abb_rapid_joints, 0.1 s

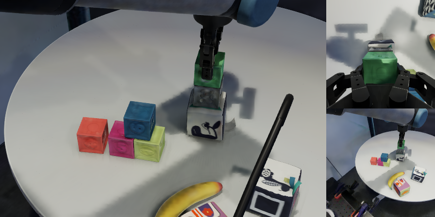R joints -194 -52 76 -114 -90 56, 733 -49 173, 1 0 -100, -94 -34 -1, 51. Camera 5 -408 750, 64 41 -65, 54 -84 0
MoveAbsJ [-194.4,-51.8,75.9,-114.4,-89.9,55.8], vmax, fine, tool0;
g_MoveTo 51.5;

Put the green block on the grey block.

MoveAbsJ [-194.5,-51.4,75.9,-114.5,-89.8,55.7], vmax, fine, tool0;
g_MoveTo 84.7;
